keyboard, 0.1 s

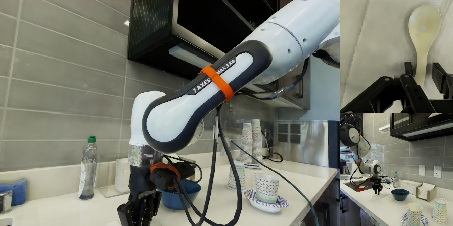R -53 266 418, 1 100 0, -53 0 -85, 27. Camera 287, -1 -8 100, 100 -7 0

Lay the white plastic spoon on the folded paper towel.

> d1 r9 x1
